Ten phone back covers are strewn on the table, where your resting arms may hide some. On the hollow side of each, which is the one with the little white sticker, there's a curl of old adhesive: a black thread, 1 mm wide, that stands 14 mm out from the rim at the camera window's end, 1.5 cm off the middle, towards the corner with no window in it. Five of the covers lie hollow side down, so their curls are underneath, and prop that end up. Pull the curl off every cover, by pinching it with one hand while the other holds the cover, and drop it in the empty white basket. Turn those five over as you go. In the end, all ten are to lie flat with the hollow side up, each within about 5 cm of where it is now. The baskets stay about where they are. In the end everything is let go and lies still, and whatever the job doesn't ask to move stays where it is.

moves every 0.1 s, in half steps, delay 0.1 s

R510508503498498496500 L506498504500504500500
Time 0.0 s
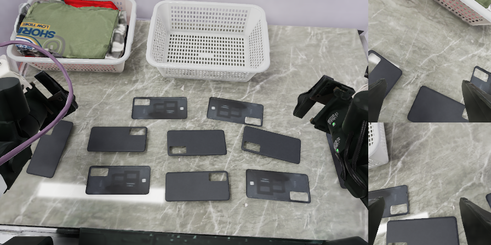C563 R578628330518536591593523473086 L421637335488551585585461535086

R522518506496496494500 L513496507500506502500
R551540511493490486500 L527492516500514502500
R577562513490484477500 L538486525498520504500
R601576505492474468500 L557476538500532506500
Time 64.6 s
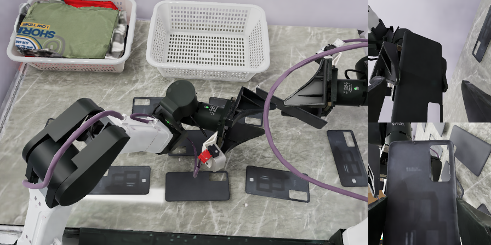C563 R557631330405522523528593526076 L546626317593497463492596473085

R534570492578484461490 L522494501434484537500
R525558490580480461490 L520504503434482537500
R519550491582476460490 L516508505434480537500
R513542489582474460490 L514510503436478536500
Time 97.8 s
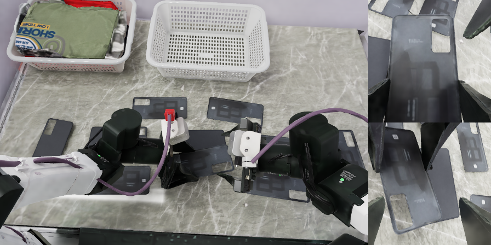C563 R519639304413542525513470595086 L508653302596528500507476403076

R525586480450520477500 L504546472547516511490
R521586481454514477500 L497558480531510514490
R513574481463508482500 L489566493513504515490
R507562481469504486500 L486572495501500516490
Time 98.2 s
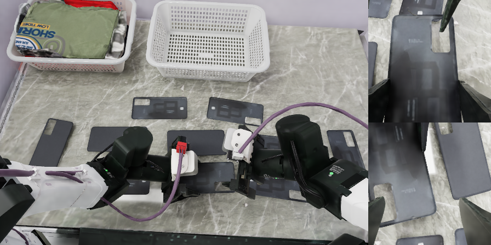C563 R524653302421558522520490598086 L510660296594535496497496400076

R501540486478502494500 L486558497497498514490
R497524488484500497500 L486544497497498510490
R495512490490498499500 L490526497498498506490
R495504492492498501500 L492518497
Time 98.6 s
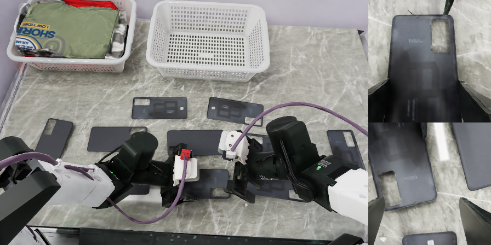C563 R525660300425564517521499598086 L508668295591541495497494400076

R494500494494498500500 L492512499
R494500494494498502500 L494508498
R494498494 L494506500
R494498494 L494506500
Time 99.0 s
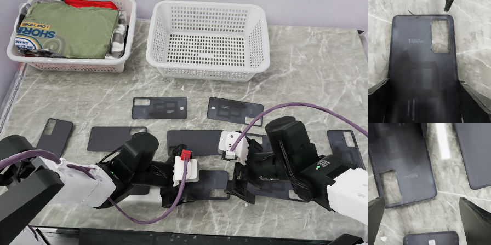C563 R525660300426565517521499598086 L508669295591542494497493400076

R494496496 L494506498
R492496497 L494506500
R492494497 L496504500
R492494499 L496504500
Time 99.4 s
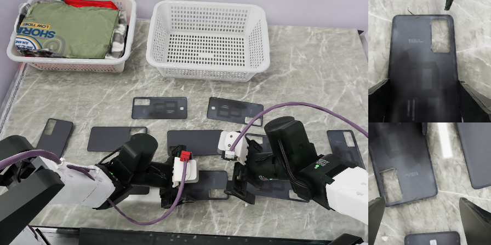C563 R525661300426565516522501598086 L508670295591542495497494400076

R496494498 L498504500
R498496500
hold
hold
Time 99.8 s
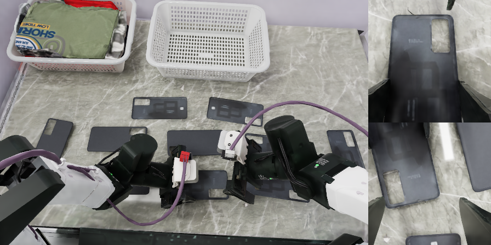C563 R525660299425564515521502598086 L508670295591542495497495400076

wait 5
R500504500
R500510502498502500500
R500518502498502500460
R502524502496502500460
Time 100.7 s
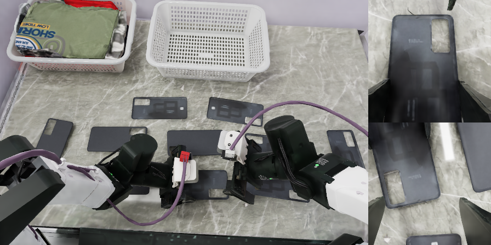C563 R525660299425564514521502598081 L508670295591542495497495400076

R500526504498502500460
R500526502498502500476
R502528500498502500481
R504530498498502500491
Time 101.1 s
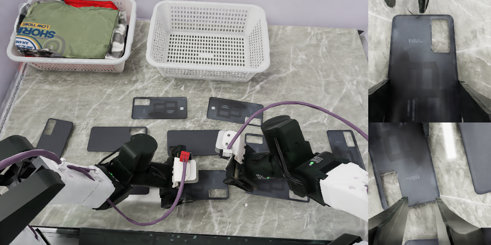C563 R524663300425565513521504598029 L508670295591542495497495400076

R506528496
R508526493
R506520494
R506518494
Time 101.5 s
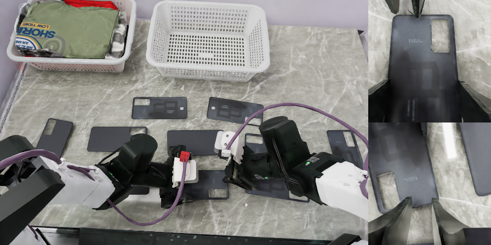C563 R524665300425565513521504598025 L508670295591542495497495400076

R507518491
R507518491
R507518489
R507514491
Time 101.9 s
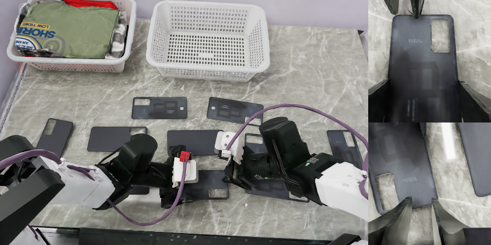C563 R524665300425565514521504598025 L508670295591542495497495400076

R504508498
hold
hold
hold
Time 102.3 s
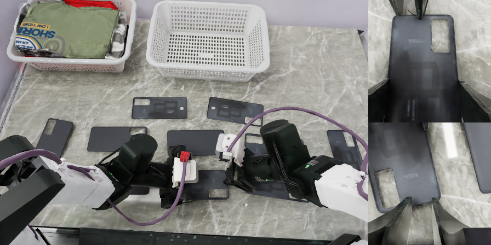C563 R525667300425565514522504598025 L508670295591542495497495400076

hold
hold
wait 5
R500500498500500500476
R500500498500500500476
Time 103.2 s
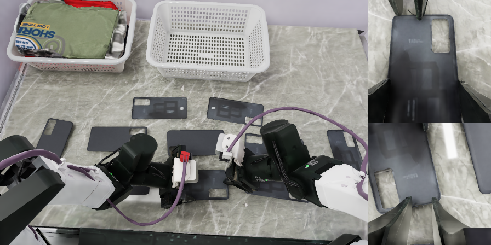C563 R525667300425565514522504598020 L508670295591542495497495400076

R500500498500500500485
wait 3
R500498500
hold
R494488506504500504500
R491480511507498508500
R481462521513496511500
R474446530519496517500
R467428540525494520500
R459410549530492526500
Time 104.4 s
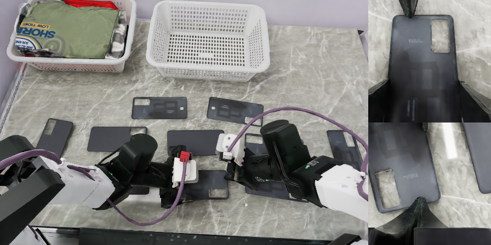C563 R525666300425565514522504598001 L508670295591542495497495400076

R456396557534490530500
R452382563540490533500
R466382566538490529500
R492404557529494520500
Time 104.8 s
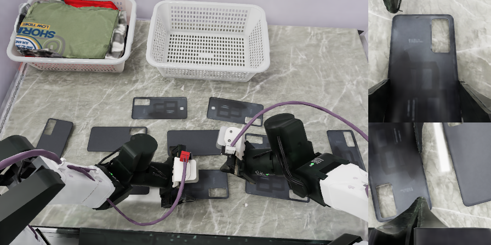C563 R521658304419556517519498598001 L508670295591542496498495400076

R505430548521496513500
R508448534517494507500
R507462522512494503500
R507466518512494501500
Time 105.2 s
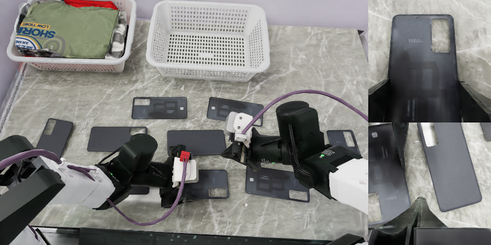C563 R522651309416550521520493598001 L508670295591542496498495400076

R505466518512496501500
R501466518512496503500
R499466518512496503500
R497468518512496503500
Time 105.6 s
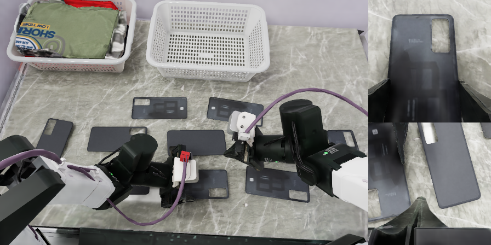C563 R523650309415550520519493598001 L508670295591542496498495400076

R497468518512496501500
R495468518512496501500
R495468518512496501500
R497474514510498501500
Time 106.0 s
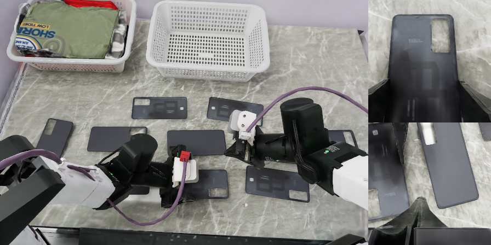C563 R523649310415549520518492598001 L508670295591542496498495400076

R499486508506498502500
R500496502
hold
hold
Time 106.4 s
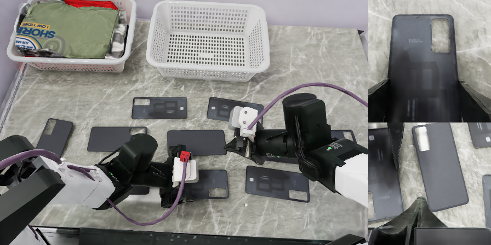C563 R523646312414548521517488598001 L508670295591542496498495400076

hold
R499494514500506500500
R500490526498510498500
R500476564496522496500 L500500498500500500514
R503470596492536495500 L500500498500500500511
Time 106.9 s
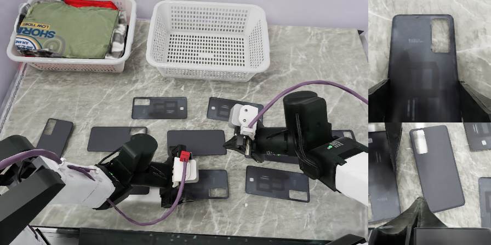C563 R522644314414546522517486598001 L508670295591542496498495400076

R509466632487552493500 L498500498500500500509
R516466651483564491500 L498500502
R523466663481572493500 L498494504
R529468668482578495500 L500488506504498498500
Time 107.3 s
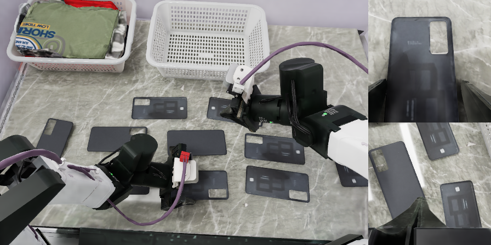C563 R521635333420548537535487593001 L508670295591542495497494400084

R539478668480582499500 L505466510510498493500
R545486667480586503500 L509444513513498487500
R551498667480590505500 L512416525521496483500
R557504664483592509500 L517390539528496476500
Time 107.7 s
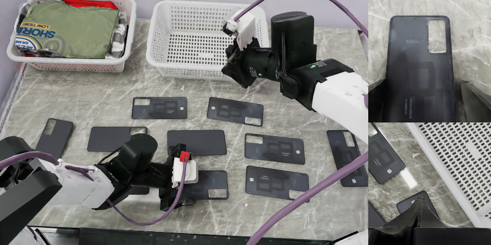C563 R524628359436550558563491577001 L507669294590543494497493400084

R558522652483588509500 L521376575536494473500
R560538642483584509500 L523372609540492475500
R552568617478570503500 L516394649537490485500
R543592595474558500500 L504412670534492494500
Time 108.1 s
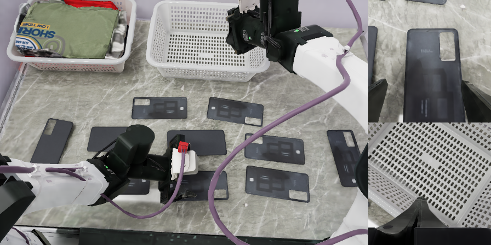C563 R529628382457551574586499551001 L508661301591540499500497400084

R530608564472542496500 L490450651524496500500
R521614541471530492500 L478488622513500507500
R518594523475520492500 L481516571505506508500
R515572513481516493500 L489522543504508506500
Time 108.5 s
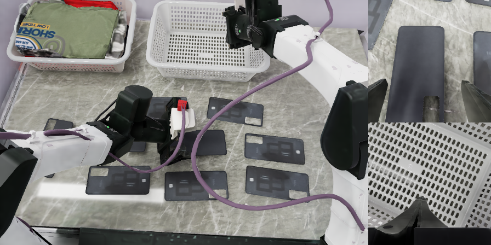C563 R532642393470561573593503537001 L505660322589546507508498400084

R513542507490514495540 L502510526508510499500
R513522507496514496540 L509498521512510495500
R513514507500512496540 L514478529517508491500
R513514509500512496521 L514468531519506489500
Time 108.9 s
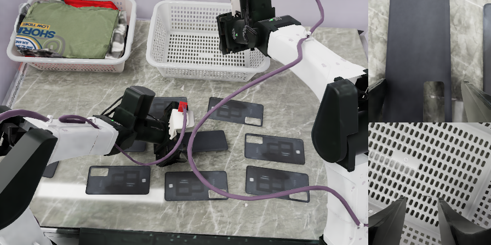C563 R532647393472566570593503535040 L502669322585553501507491401084

R513510507502512498517 L514468527519506489500
R512504505502512498509 L514466527519504489500
R512478497510510501500 L514466527519504489500
R511452489516508503500 L514466527519504489500
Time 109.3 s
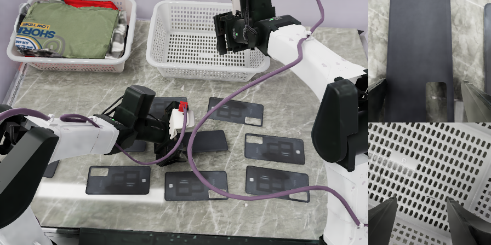C563 R533647393473566570594503534058 L502669322585552501506491401084

R515424479522508504500 L514466527519504489500
R514384477533508508500 L514468527517504489500
R513372485537508510500 L514468527517504489500
R510386493535506510500 L512470525515502489500
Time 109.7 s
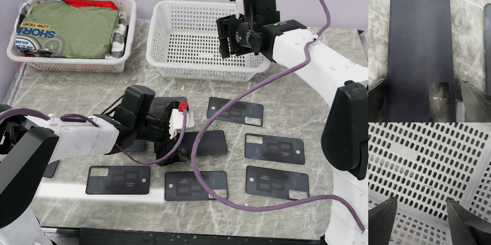C563 R534643389473564572594502533058 L502668323586552501505492400084

R506426502524506506500 L509476519511502491500
R506468502514506503500 L505484510508502495500
R508492499506506502500 L502490504
R508494499506506502500 L500496500
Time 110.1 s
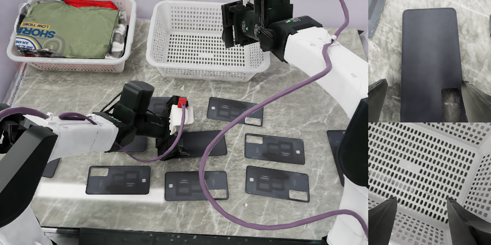C563 R534632388471555578594502534058 L504665326588548502504498400084

R506490500506506502500 L500498500
R506490500506506502500
R506488500506506502500
R504482502506506502500
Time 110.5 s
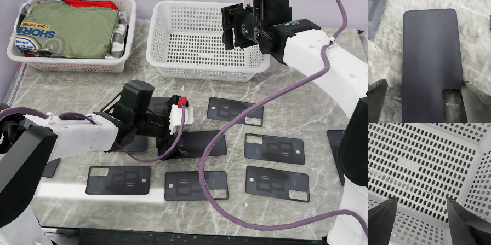C563 R535634388472555578595502533058 L504665326588548502504499400084

R502478502506504502500
R500480502
R498492500
hold
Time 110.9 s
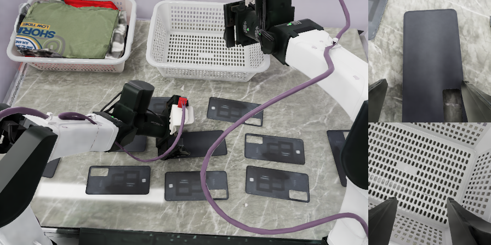C563 R535630388474552581595501530058 L504665326588548502504499400084

R498508500
R498508500
R500508500 L500502494
R498508500 L501504492
R500508500 L501508488496500502500
R498506500 L499512486
R500506500 L497514488
R498506500 L497514486
R500506500 L497514486
R498506500 L497514486
R500506500 L497516486
R498504500 L497514486
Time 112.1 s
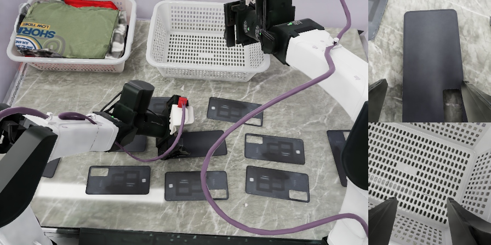C563 R535630388474552581595501530058 L504665326588548503504499400084

L497514488
L499510490
L502506496
hold
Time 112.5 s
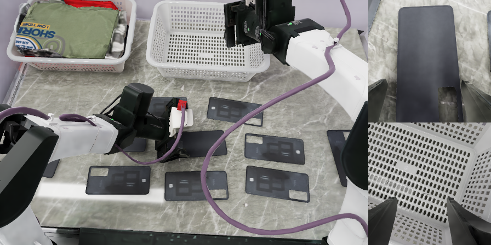C563 R536630388474553581595501530058 L503666324588548502503497400084

hold
R500504502 L498504502
R500506500 L498504500
R498504500 L498504500
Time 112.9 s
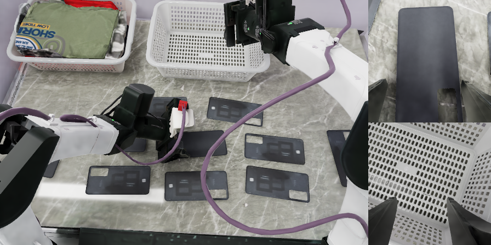C563 R535630388474553581595501530058 L504666324588548502504498400084

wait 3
L498504498498500502500
L498508498
L498514496496500502500
L498518496494500502500
L498520494494500502500
L496524494492500505500
L496524494492500505500
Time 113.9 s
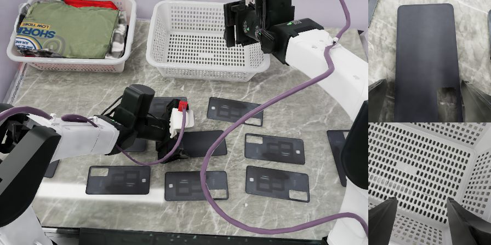C563 R535631388474553581595501530058 L503668324587549502504497400084

L498520494494500502500
L498516496494500502500
L498512496
L498510496
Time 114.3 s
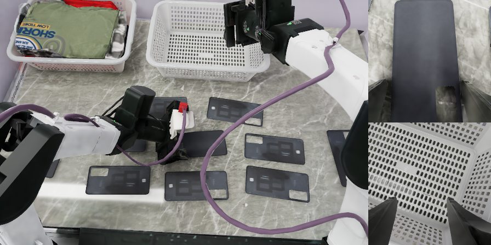C563 R535631388474553581595501530058 L503669324587550502504496400084

L498510498
L498510498
L498510498
L500506498
hold
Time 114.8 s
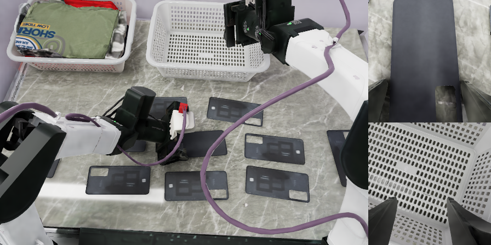C563 R535631388474553581595501530058 L503670324587550501504495400084

L498504498
hold
L498504498
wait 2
L498502498
L498502498
hold
R498496498500498504500
R494494494499496508500 L500502496
R483484485497492518528 L500502496498500502478
R474476476496488528528 L500502496498500502478
R465466464493484539520 L498500498498500500483
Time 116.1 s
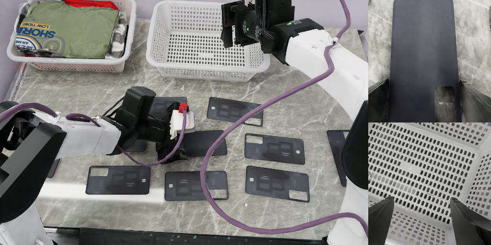C563 R534631388470553580594505532075 L503670324587550501504495400078

R463458452489482545500 L498498498498500500488
R462446442487480549500 L500486502502500498488
R459434435485478551500 L504472504506500498488
R461438426483478551500 L507444508514500493490
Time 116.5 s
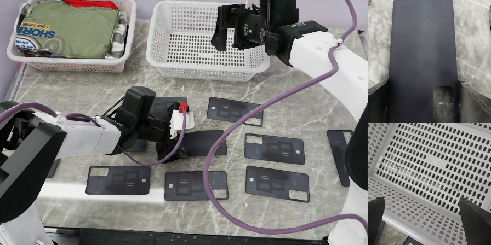C563 R529631383455552572589525538086 L503670324587550501504495400076

R461448422477476552500 L509418513521502489490
R464462418473476550500 L511392521535502482490
R466466418471476548500 L518372531550504475490
R472468414467476546500 L521368537568508471490
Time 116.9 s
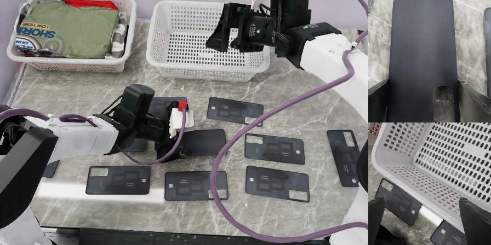C563 R523628375437548562577548541086 L503665323587549502504496400076

R474464414467476544500 L521376537580512470490
R478460411467476544500 L518386535592514470490
R480464407463476543500 L518386533600514469490
R484466405461476541500 L516380529608514469490
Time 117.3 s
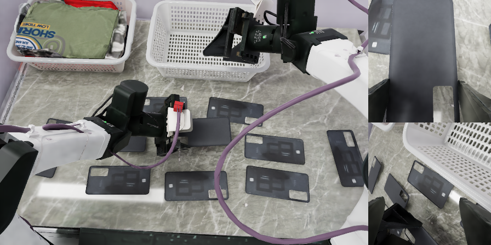C563 R520627365424543548562568538086 L504656326591541508501518402076

R488466407461476541500 L516368527612514466490
R491466404459476539500 L513358521616512466490
R495466404456476537500 L509352513618510466490
R500460406456476537500 L504348502618508468490
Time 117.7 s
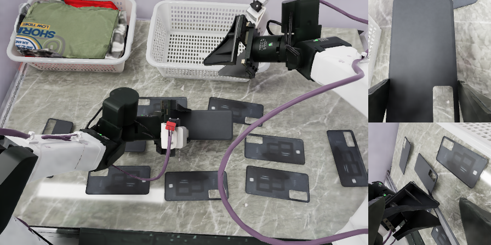C563 R518627355413537533546584528086 L504650328594530515498551414076

R501458404454476537500 L500344494618506468490
R505458401452476535500 L495336484618504468490
R509456401452474535500 L490334477618502468490
R504454406456474533500 L486338471612500468490
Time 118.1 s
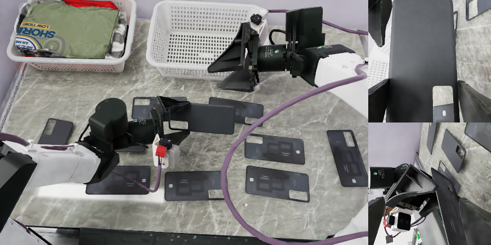C563 R517624345406528518531594513086 L504640327597515520500580440076

R500454406458472531500 L484344467604498469490
R488460413466472524500 L486362471588496472490
R478462417473472518500 L486376471572496475490
R473468428481476513500 L490394477557496478490
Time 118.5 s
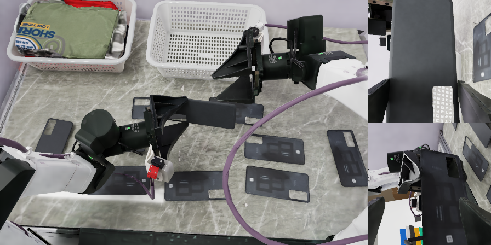C563 R517622337402519506519598499086 L502629324598502522505595469076

R465474428487476509500 L491410481545496481490
R470476438490480507500 L491422485537496483490
R481478449494486506500 L491430485531498484490
R491480460494490504500 L491434485529498486490
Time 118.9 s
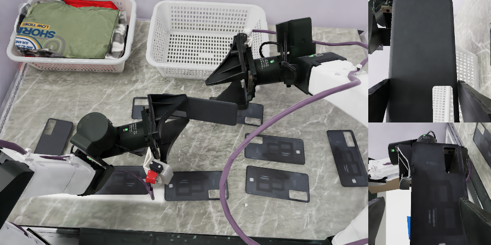C563 R512620331401516497516599496086 L502625323598497522508597479076

R498480464494492504500 L493436486527498486490
R498478468496492504500 L493442488525498486490
R498480468496492504500 L495452490519498489490
R498478468496492504500 L498470494514498493490
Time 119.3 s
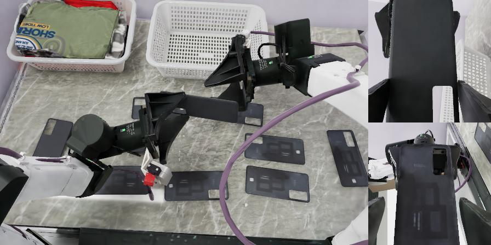C563 R512621330401516497516599495086 L501619322597492521511598487076

R498478468496492504500 L498486498506498496490
R498480470496492504500 L498492502
R499490478498494504500 L498500504
R499500488 L498504506
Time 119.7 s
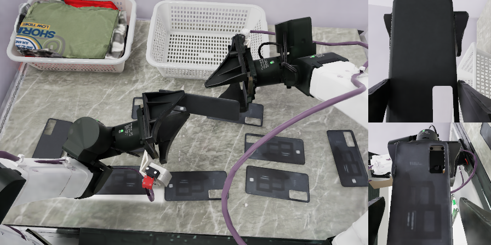C563 R512617327401514494515599495086 L501616321597488520514599492076

R500508496 L498506506
R500506502 L500506504
R498504504 L500506504
R498504504 L500506502
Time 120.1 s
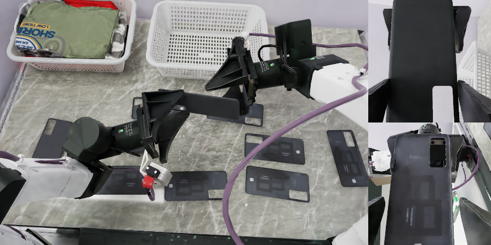C563 R512617326401513492514599494086 L501615321597487521515599492076

R498504504 L500506502
R498504504 L500506502
R498502504 L500506502
R500502504 L500506500
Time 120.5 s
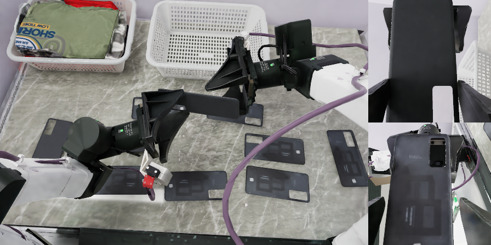C563 R512617326401513492514599495086 L501615321597487521515599492076

R500504504 L500506502
R500504504 L500506502
R500504504 L500506500
R500504504 L500506500
R498504502 L500506500
R496504500 L500506500
R490504495498498498500 L500504500
R485504489498496498500
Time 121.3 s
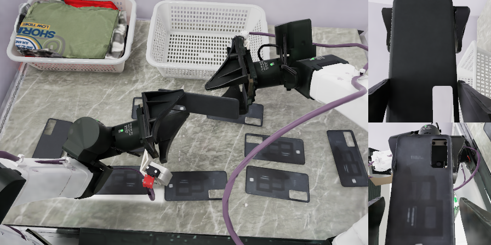C563 R512617326401513492513599495086 L501616321597488521514599492076

R485504489
R487504489498496498500
R487504491498496498500
R489504491
